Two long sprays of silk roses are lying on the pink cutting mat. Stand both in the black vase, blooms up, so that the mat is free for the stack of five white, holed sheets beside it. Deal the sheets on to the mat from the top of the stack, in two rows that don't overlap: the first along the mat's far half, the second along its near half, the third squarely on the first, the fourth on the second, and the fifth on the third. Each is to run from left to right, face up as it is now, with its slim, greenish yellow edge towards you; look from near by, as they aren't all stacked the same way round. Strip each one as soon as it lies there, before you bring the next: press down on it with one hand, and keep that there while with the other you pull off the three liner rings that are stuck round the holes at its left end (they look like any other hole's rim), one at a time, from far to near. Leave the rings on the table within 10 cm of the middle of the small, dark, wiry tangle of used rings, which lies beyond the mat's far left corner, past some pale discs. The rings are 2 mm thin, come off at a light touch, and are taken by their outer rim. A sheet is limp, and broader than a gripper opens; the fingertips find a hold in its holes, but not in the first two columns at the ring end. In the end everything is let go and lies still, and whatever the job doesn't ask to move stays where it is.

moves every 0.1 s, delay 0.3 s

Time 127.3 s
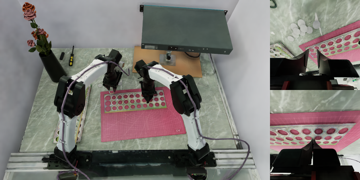C558 R522740375501600500600499508000 L471729393509597521595498469030

R500503498 L504480553519501496490
R500503498 L503480552519501496490
R500503498 L504477555520501496490
R500503498 L506475563523501495490
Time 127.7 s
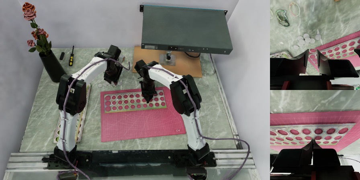C558 R522740375501600500600499508000 L473729404512594531595498469030

R500503498 L504476552520501496490
R500503498 L504477553520501496490
R500503497 L505477555520501496490
R500503498 L506476556521501496490
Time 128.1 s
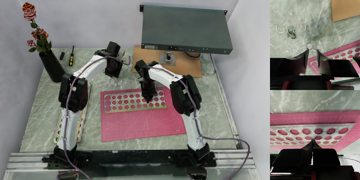C558 R522740375501600500600499508000 L474729415515590541595498469030

R500503498 L504482551519500496490
R500503498 L502486544516500497490
R500503498 L502490540514500497490
R500503497 L502493536513501498490
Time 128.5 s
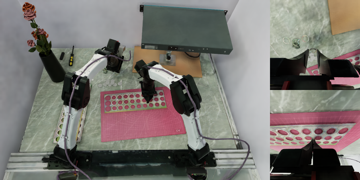C558 R522740375501600500600499508000 L475729426518585550595499469030

R500503498 L501491530512501498490
R500503498 L501486526511501499490
R500503498 L502479524511501498490
R500503497 L501477523511501498490
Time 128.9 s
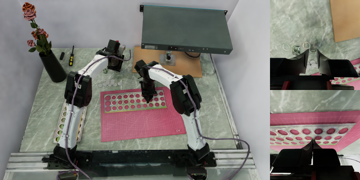C558 R522740375501600500600499508000 L475735432518583553595499469030

R500503498 L500477520510501499516
R500503498 L500477519510501499516
R500503498 L500477519510501499513
R500503497 L500477519510501498500
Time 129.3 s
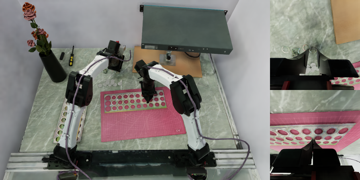C558 R522740375501600500600499508000 L476736433518583553595499469031

R500503497 L500478517509501498500
R500503498 L500482513507500499500
R500503498 L501487507504500499500
R500503498 L500480499502499499500
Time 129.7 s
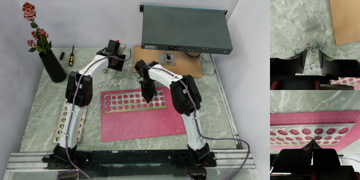C558 R522740375501600500600499508000 L475734436519580557595500468045

R500503498 L499473492500498499500
R500496498 L492472483497493498500
R500490498 L485469475496488497500
R501483497 L478471466494481495500
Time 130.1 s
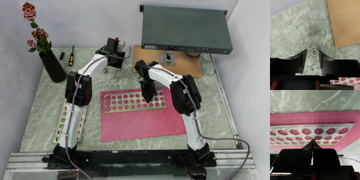C558 R522740375501600500600499508000 L475732439520578560595500468045

R501477497 L470480459491476494500
R507473493 L465491456489472494500
R512469491 L464500455487471493500
R522469485 L464504454486470494500
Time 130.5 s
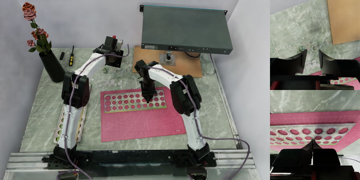C558 R523740374501600499600499508000 L473725434518578560597497475045

R532468479503500502500 L466502454487471494500
R527472483503499502500 L475499464490477495500
R530475488504499503500 L476499463490478496500
R532480489505499503500 L475499462490477495500
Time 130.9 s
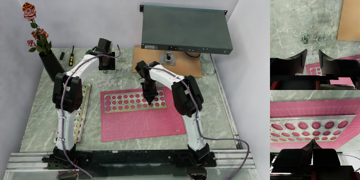C558 R526737369503600496600497508000 L464723424509582556599489500045

R531484486503499502500 L477503463489480497500
R532481486504499502500 L474502460489479496500
R531480487505498503500 L472501460489477496500
R528483488504498503500 L475503461489480497500
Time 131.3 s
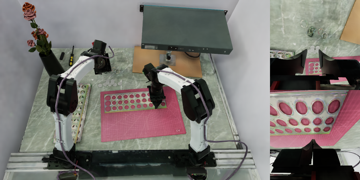C558 R535734362504600495600497507000 L458722417504585552597484519045

R532483486504498502500 L474502459489479497500
R533483485504498502500 L474502458488478497500
R530486485503498502500 L477505459488481498500
R532485484504498502500 L475504458488479497500
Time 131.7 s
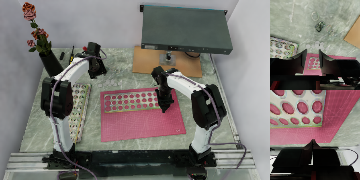C558 R544731356503600496600498507000 L451722410500588547591481536045

R534485482504498502500 L474505456488478497500
R530487483503498501500 L477506458488480497500
R532486482503498501500 L475506455487478497500
R533486481502497501500 L474507452486477496500
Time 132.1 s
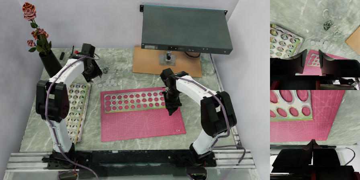C558 R554729349502600497600499507000 L445721402496591540582480554045

R532489479501497500500 L471512445484474495500
R527489482500497500500 L469515442484473494500
R516491489500496500500 L471516442484472493492
R510493493500496500500 L474517442484472492492
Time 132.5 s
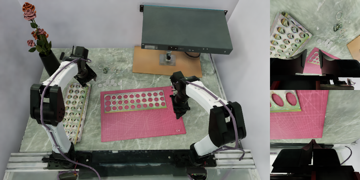C558 R561727345501600499600499506000 L438721395494594534571480568045

R507495495 L476516443484473492491
R506495496 L477516442484473491500
R505494497 L478516443484474492494
R505494497 L482515446484476492500
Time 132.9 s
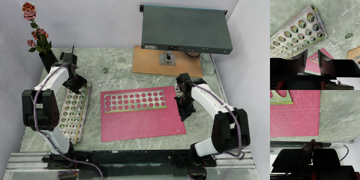C558 R565726342501600499600499507000 L428724384492597524550483585037

R504494498 L488513453486480493500
R503496498 L493511457487484493500
R501498499 L496510459487486494500
L497509461488488495500
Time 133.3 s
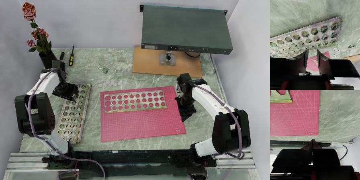C558 R566725341501600499600499508000 L419728373494599514527488595031

L499508463488489495500
L501508465489491495500
L503507468489492496500
L503507468489493496500
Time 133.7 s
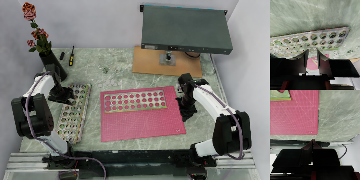C558 R567724341501600499600499509000 L415729368496599510515491598031

L504507468489493496500
L503507467489492496500
L504507468489493496500
L506506471490495496500
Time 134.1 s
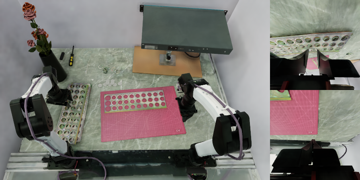C558 R567724341501600499600499509000 L413730366497600508510492599031

L507505473491496496500
L508505474491497497500
L508505474491497497500
L509505475491497497500
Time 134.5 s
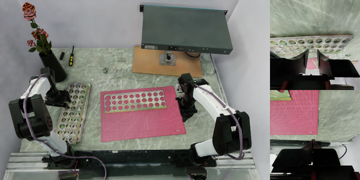C558 R567724341501600499600499509000 L411731365498600507506494600031

L509505475491497497500
L508504477491497497500
L505502484494498498500
L503500491496499499500
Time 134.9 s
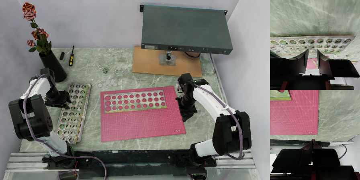C558 R567724341501600499600499509000 L412731363499600505505495600031

L502500496
hold
hold
hold
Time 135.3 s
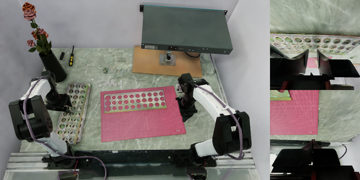C558 R567724341501600499600499509000 L413732358501600498502502600031

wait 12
L502497502501502500500
L505494502501503500500
L504494502501503500500
L503494502
L502495501
L501495501
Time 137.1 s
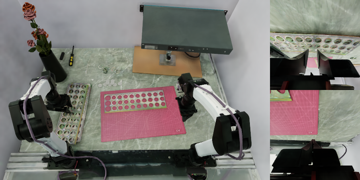C558 R567724341501600499600499509000 L414732358501600498502502600031

L501495501
L501495501
L501496500
L501498499
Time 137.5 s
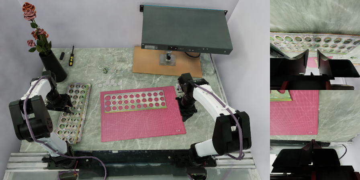C558 R567724341501600499600499509000 L414731358501600498503502600031

hold
hold
hold
hold
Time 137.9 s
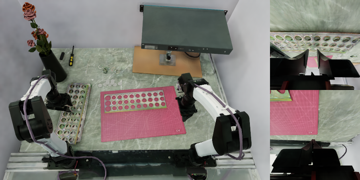C558 R567724341501600499600499509000 L414730359501600499504501600031

L500507498
L501512497
L501513497
L502517496
L502518496
L501518496
L501519497
L501519498
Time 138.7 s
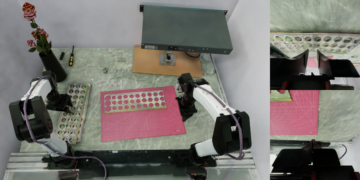C558 R567724341501600499600499509000 L414732358501600499505501600031

L501518498
L501519497
L501520496496500499500
L501518496496500499500
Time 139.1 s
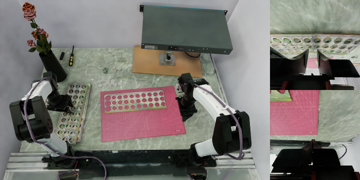C558 R567724341501600499600499509000 L414734359500600501505499600031

L501517495496500499500
L502514495497500499500
L502513494
L502513494497500499500
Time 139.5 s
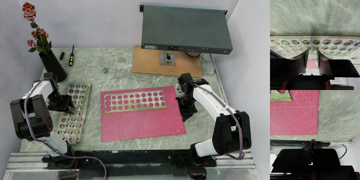C558 R567724341501600499600499509000 L414735359501600501505499600031

L502513493497500499500
L502511494497500499500
L501507496
L500503499
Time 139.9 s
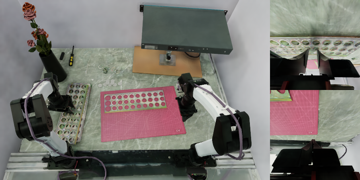C558 R567724341501600499600499509000 L414736359501600500505499600031

hold
hold
L500501500500500500469
L500501500500500500469
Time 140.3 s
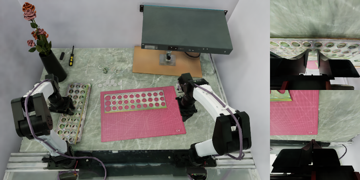C558 R567724341501600499600499509000 L415738358501600499505501600031

L500501498499500501481
L499501496498500501491
L499501496498500501491
L499501497498500501491
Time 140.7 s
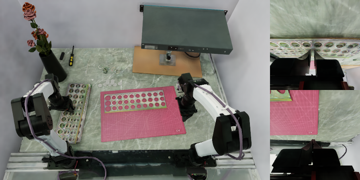C558 R567724341501600499600499509000 L415738359502600501505499600009

L499486497
L499472497
L501459497
L501447503501501501491
L510448504504505501491
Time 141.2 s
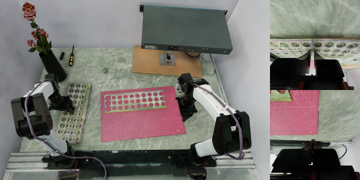C558 R567724341501600499600499509000 L415738358502600499505501600009

L520454500504510501491
L534467494503515501491
L541476493503518500491
L534481497504516500491
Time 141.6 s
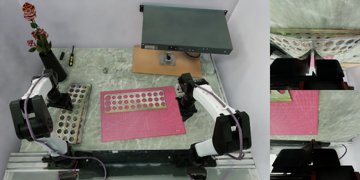C558 R567724341501600499600499509000 L417728358502600496508504600009

L533484497504516500491
L535486496504516500491
L532487497504515500491
L536486496504516499491
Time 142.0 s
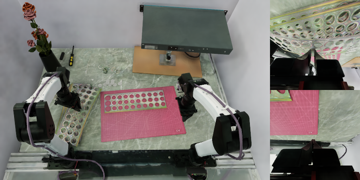C558 R567724341501600499600499509000 L429724355501600495527505596010

L536486496504516499491
L533486497504514499491
L537486498505516499491
L539486500505516498491
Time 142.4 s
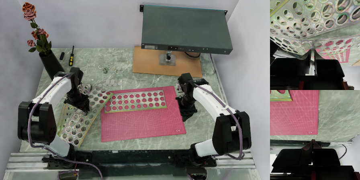C558 R567724341501600499600499509000 L442724352500600494546505589010

L535485503505514498491
L539486504505515498491
L540487503504515498491
L536488503503514498491
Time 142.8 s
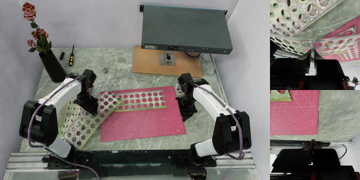C558 R567724341501600499600499509000 L452724349499600495561505579010

L539488502503515498491
L540488502503516498491
L537488502503515498491
L541488500503517497491
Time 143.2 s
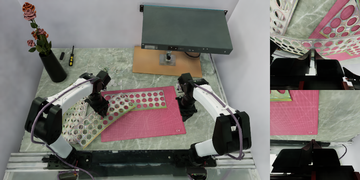C558 R567724341501600499600499509000 L464723348498600496574504567010

L542487499503517497491
L537487501503515497491
L541487499503517497491
L541488499502518497491
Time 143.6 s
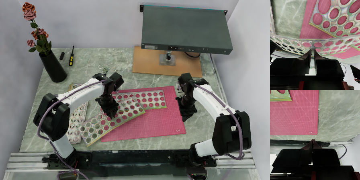C558 R567724341501600499600499509000 L476723346497600496586504552010

L537488500502516497491
L541488499502517497491
L539488498501517498491
L537487499502515497491
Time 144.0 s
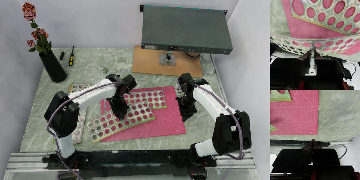C558 R567724341501600499600499509000 L487723344497600497593504537010

L533491498502513497491
L525494498501511498491
L523494501501509498491
L518493503501506497491
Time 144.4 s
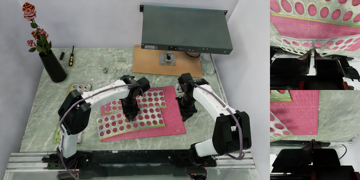C558 R567724341501600499600499509000 L500723342497600497598503519010

L514495503502504497491
L510495503502502497491
L511496504502501496491
L512499504502501496491
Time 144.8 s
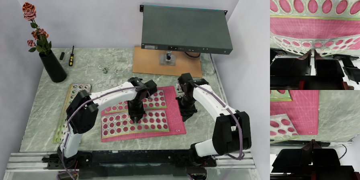C558 R567724341501600499600499509000 L504725341496600497599505512010

L512499505502501496491
L512499505502500496491
L512500505502500496491
L511498505502500496491
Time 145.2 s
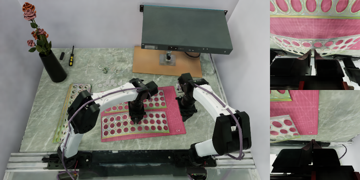C558 R567724341501600499600499509000 L505726341495600496599505511010

L510496505502500496491
L509495504502500496491
L508494504502500496491
L508494504502500496491
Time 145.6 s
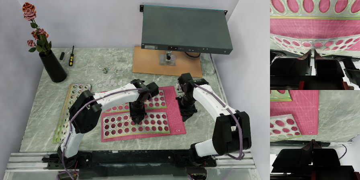C558 R567724341501600499600499509000 L506728341495600497599505510010

L508494504502500496491
L507494504502500497491
L506494503502500497491
L505494503
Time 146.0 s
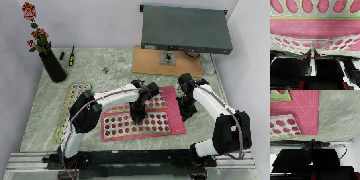C558 R567724341501600499600499509000 L506728341496600497599504510010

L504494503
L503494502
L502495502
L501496501
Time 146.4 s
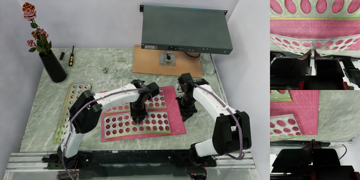C558 R567724341501600499600499509000 L507728341497600498599503510010

L501497500
L500497500
L500497500
L500497500
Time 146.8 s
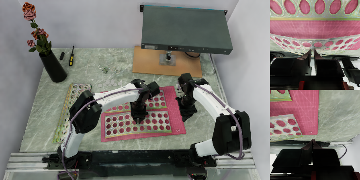C558 R567724341501600499600499509000 L508727342498600498599502510010

L500497500
L500497500
L500498500
L500498500
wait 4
L499509499
L499516499
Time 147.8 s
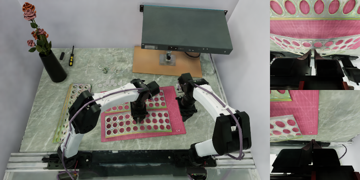C558 R567724341501600499600499509000 L508727342499600499599501510010

L499523499
L497529498
L497530498
L497530498
L497529498498500502491
L497529498498500503491
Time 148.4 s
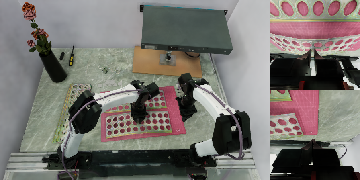C558 R567724341501600499600499509000 L508730342500600500599500510010

L496527497497500503491
L495526496497499504491
L493525495496499505491
L492523495496500505491
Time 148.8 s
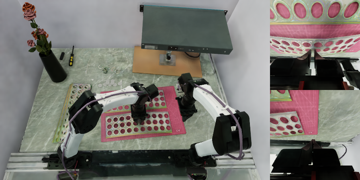C558 R567724341501600499600499509000 L509733343502600501599498510010

L492523495496500505517
L492522494496500505517
L492522494496500506515
L492519495496500505500
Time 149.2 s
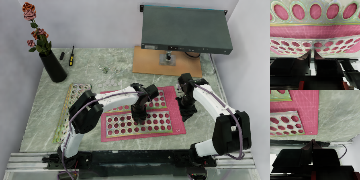C558 R567724341501600499600499509000 L510734343503600502599497510010

L495512497497500503500
L497504498
L498502498
L498496498
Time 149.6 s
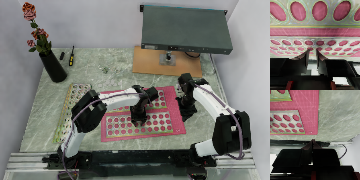C558 R567724341501600499600499509000 L508739342499600499599501510025

L498489498
L498483499
L499477500
L499472500
L502468502
L504470503
